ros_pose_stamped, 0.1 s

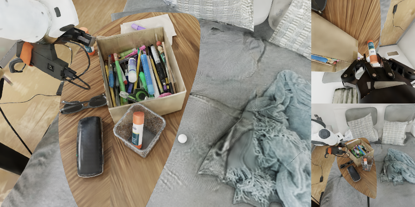R 536 316 81, 16 57 -81, -96 30 2, 43. Camera 846 -137 648, -10 44 -89, 98 21 0
pose: {position: {x: 0.5361, y: 0.3164, z: 0.0808}, orientation: {x: -0.561, y: 0.767, z: 0.192, w: 0.244}}
gripper: {position: 0.0434}

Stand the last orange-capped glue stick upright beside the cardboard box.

pose: {position: {x: 0.5309, y: 0.3133, z: 0.0811}, orientation: {x: -0.560, y: 0.770, z: 0.191, w: 0.238}}
gripper: {position: 0.0428}
